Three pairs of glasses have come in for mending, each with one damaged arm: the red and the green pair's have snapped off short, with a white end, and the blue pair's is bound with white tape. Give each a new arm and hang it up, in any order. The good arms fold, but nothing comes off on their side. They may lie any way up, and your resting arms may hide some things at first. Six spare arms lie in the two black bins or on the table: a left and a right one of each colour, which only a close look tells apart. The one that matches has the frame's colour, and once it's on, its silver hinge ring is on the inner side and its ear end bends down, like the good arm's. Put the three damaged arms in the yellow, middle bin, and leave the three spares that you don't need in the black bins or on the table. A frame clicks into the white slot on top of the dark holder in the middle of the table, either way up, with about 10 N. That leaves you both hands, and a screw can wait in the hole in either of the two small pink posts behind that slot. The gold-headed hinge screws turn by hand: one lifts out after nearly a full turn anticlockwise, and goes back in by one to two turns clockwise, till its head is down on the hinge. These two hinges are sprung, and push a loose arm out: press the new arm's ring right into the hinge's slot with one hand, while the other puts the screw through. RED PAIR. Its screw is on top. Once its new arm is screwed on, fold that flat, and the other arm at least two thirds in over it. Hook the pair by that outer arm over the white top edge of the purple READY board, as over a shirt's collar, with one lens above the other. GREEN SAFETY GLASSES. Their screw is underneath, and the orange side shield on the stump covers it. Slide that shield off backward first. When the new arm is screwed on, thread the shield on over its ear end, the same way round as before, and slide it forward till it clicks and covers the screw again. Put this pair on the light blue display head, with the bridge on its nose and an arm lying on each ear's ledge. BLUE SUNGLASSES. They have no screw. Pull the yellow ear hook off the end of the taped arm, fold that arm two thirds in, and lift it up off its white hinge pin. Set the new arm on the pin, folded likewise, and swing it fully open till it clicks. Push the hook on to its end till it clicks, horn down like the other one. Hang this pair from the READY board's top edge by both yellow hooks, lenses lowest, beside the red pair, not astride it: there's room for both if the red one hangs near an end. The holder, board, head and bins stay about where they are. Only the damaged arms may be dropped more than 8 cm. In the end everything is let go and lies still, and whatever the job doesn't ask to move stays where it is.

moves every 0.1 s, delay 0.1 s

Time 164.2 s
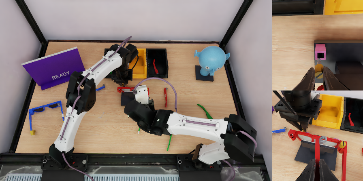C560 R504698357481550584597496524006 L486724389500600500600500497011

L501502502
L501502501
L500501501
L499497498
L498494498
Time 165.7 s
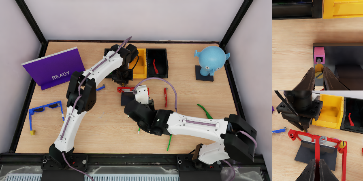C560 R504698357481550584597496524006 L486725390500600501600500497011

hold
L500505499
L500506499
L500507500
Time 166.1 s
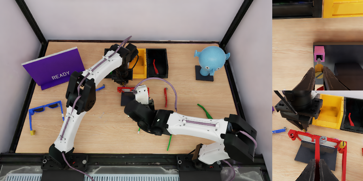C560 R504698357481550584597496524006 L486724390500600501600500497011

L500507500
L500508500
L500508499
L500508500
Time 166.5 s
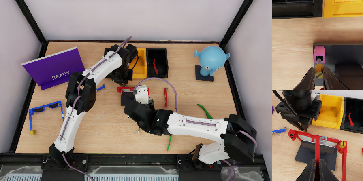C560 R504698357481550584597496524006 L486725390501600501600499497011

L500508500
L500508499
L500509499
L500511498
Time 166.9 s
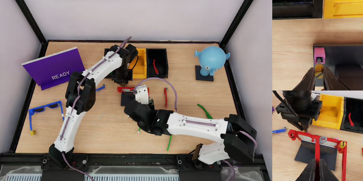C560 R504698357481550584597496524006 L486726390501600501600499497011

L500512499
L500512498
L500512499
L500512499
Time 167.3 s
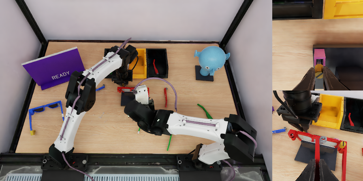C560 R504698357481550584597496524006 L486727390501600501600499497011

L500511499
L501511499
L500512498
L501512498
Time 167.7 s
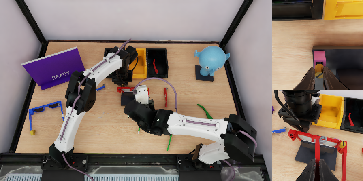C560 R504698357481550584597496524006 L486728390501600502600499497011

L500513497
L500512500
L499512499
L499512499
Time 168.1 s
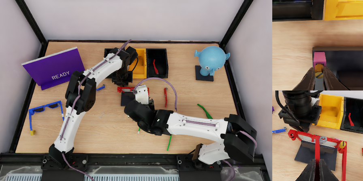C560 R504698357481550584597496524006 L486729390501600502600499497011

L499512499
L499512499
L499512499
L499513499
L499513499
L499512498
L499512498
L500511499
L499510499
L499510498
L500509498
L500509498
L499509498
L499508499
L499508498
L500508498
L499508499
L499507499
L500500500500500500490
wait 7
L500500500500500500514
L500500500500500500508
L500500500500500500507
L500498501
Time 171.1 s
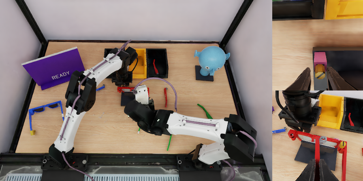C560 R504698357481550584597496524006 L486730390501600501600499497020

L500483501
L499470500
L487454497506503496500
L476439496511506492500
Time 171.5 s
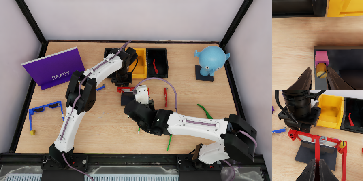C560 R504698357481550584597496524006 L485730389500600499600500497019

R500503524497505504496 L463429489516510489500
R499507548493509508496 L451419487521511488500
R497511569490513511496 L453421484525513487500
R493510579488514515496 L461430481527516487500
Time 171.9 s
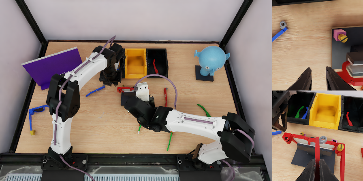C560 R506700364486553584598498517006 L472714383507599507599494491019

R487509577488512517496 L468442473528518488500
R486508575488511518496 L469448468529519489500
R487510574487512518496 L470454462532520490500
R491515573485512517496 L471457458536521491500
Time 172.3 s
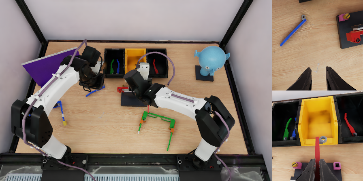C560 R505702389493559581599513500006 L458700371519595526596488476019

R494518571484513516496 L479464452540522494500
R496520570484514516496 L486469448544523497500
R497522567484515516496 L497475468534518498500
R498524565483515516496 L503479490523512498500
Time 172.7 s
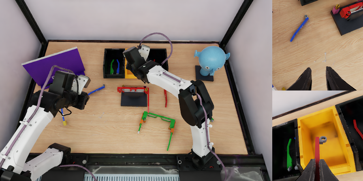C560 R502703415494565576594528483006 L448693352530581551590494456019

R500533545485511513496 L508481509513507498500
R503541527487508509496 L509490512507504499500
R505552504488504504496 L507489509507503498500
R501552499492501502496 L506488508507502498500
